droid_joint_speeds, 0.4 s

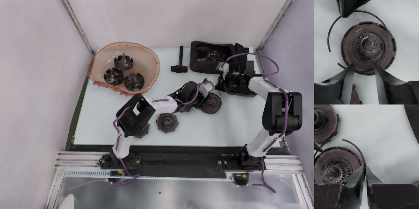R joints -1 102 65 -21 -46 -47, 398 -205 94, 38 72 -58, 87 -48 -3, 4. L joints -51 117 71 14 11 3, 320 -132 81, 39 -77 -50, -88 -47 4, 35. Camera -156 64 950, 46 6 -88, 2 -100 -6

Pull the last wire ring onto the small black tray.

[-0.07, -0.22, 0.08, -0.33, 0.00, 0.00, 1.00, 0.11, -0.38, -0.02, -0.61, -0.10, 0.03, 0.59]
